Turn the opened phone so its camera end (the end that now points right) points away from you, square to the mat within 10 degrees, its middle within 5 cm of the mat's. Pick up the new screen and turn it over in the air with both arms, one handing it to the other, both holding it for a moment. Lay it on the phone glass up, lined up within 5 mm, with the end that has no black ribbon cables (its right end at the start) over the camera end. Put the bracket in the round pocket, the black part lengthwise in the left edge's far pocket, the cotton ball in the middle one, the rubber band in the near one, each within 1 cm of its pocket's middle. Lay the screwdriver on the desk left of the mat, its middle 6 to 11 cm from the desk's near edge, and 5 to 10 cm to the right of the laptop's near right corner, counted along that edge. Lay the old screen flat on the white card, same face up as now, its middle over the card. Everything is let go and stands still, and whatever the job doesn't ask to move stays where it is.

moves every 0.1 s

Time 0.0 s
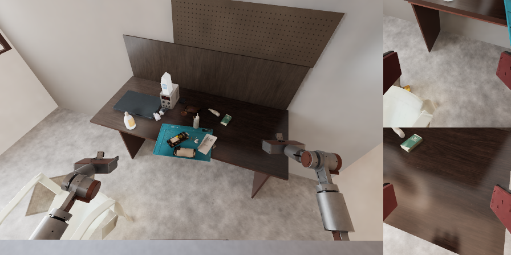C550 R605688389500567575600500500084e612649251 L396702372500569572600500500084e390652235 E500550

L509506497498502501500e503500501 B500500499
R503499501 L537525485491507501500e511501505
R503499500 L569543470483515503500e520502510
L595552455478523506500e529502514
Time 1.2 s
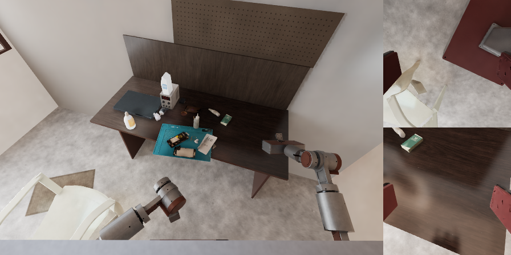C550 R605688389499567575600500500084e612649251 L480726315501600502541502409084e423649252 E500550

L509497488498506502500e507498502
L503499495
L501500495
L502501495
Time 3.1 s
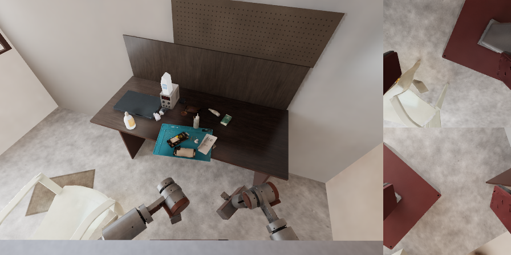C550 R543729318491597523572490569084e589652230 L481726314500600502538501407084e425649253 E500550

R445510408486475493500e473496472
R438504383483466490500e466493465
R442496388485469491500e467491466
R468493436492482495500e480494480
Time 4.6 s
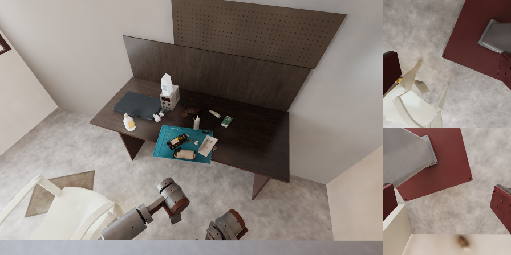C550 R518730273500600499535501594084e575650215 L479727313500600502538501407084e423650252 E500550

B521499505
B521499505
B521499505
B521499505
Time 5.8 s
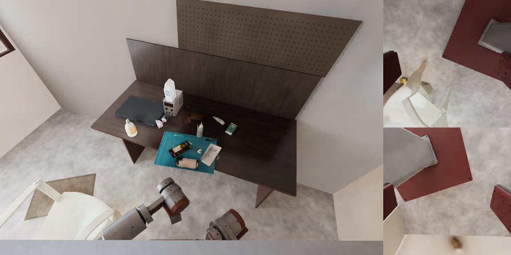C550 R517734275500600499533501594084e575654218 L478731314500600502539501408084e423654253 E500550

B521499505
B521499505
B521499505
B520499505
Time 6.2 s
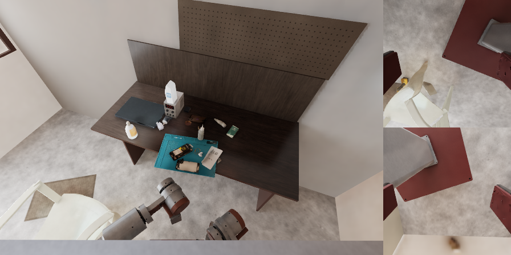C550 R519734275500600499533501594084e578653219 L480730315500600502539501408084e425653253 E500550

B520499505
B520499505
B520499505
B521499505
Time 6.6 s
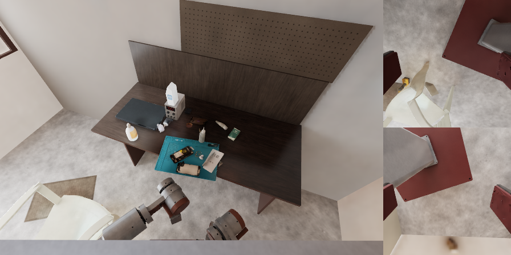C549 R517732277500600499535501594084e574651220 L478728318500600502538501407084e422651257 E500550

B521499505
B521499504
B521499504
B521499505
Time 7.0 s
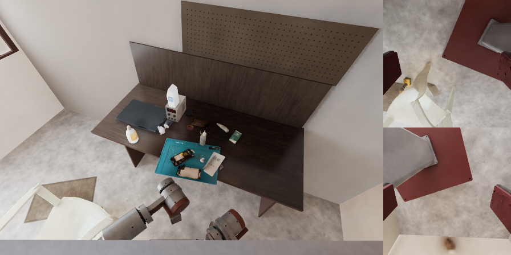C550 R518732275500600499534501594084e576651218 L479728315500600502538501408084e423651254 E500550

B521499505
B521499505
B521499505
B520500505
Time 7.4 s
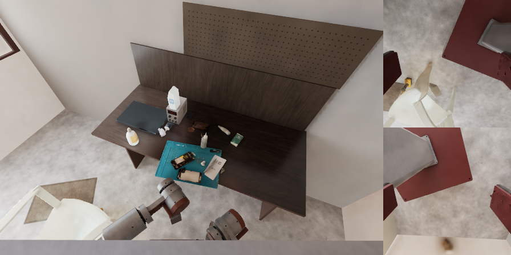C550 R523733275500600499535501594084e580653218 L484730316500600502538501408084e428653254 E500550

B520500505
B520500505
B521500505
B521500505
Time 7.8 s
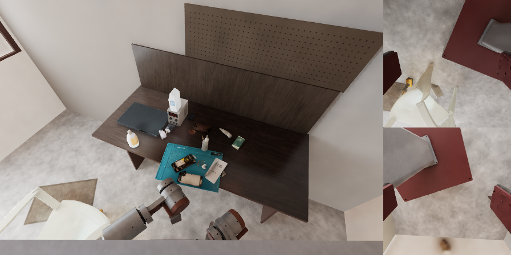C550 R518736273500600499535501594084e576656216 L479732314500600502538501408084e423655252 E500550

B521500504
B521500505
B521500505
B521500505
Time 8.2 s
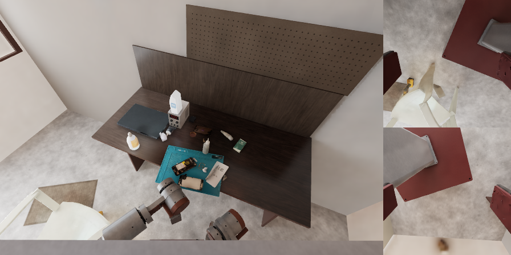C550 R520737277500600499535501594084e578656220 L481733317500600502538501408084e425656256 E500550

B521500505
B521500505
B520500505
B520501505
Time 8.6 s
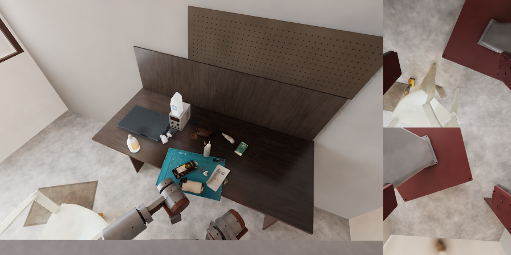C550 R521733273500600499534501594084e579652216 L482729313500600502538501408084e426652252 E500550

B520501505
B521501504
B521500504
B521500505
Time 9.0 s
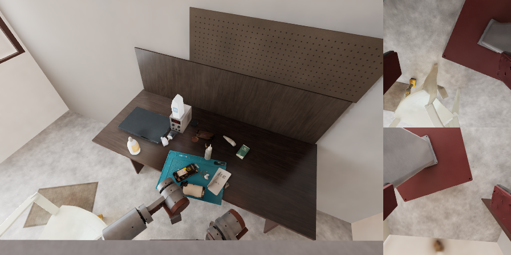C550 R518734277500600499535501594084e575653220 L479730317500600502538501408084e423653256 E500550

B521500505
B521500505
B521500505
B521500505
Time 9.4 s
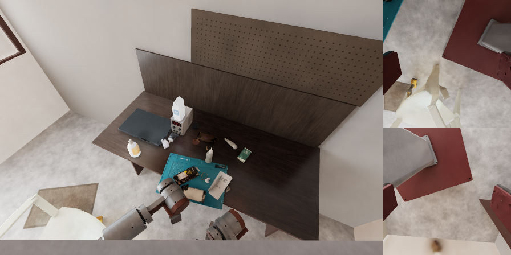C550 R518735275500600499535501594084e575654218 L479731316500600502538501407084e423654255 E500550

B521500505
B521500505
B521500505
B521500505
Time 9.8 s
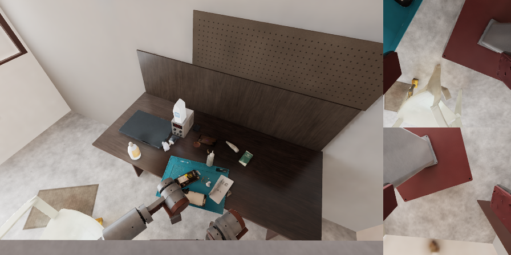C550 R523733277500600499534501594084e581653220 L484730317500600502538501408084e428653256 E500550

B520500505
B520500505
B520501505
B521501504
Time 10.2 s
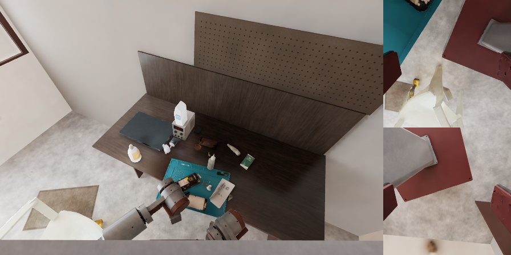C550 R521733275500600499534501594084e578653218 L482730315500600502538501408084e426653254 E500550

B521501504
B521500505
B521500505
B521500505
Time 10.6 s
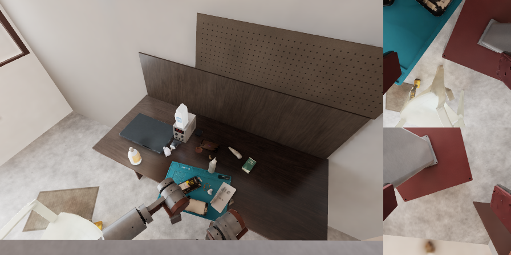C550 R521734276500600499534501594084e578654220 L481731316500600502539501408084e426654255 E500550

B521500505
B521500505
B521500505
B521500505
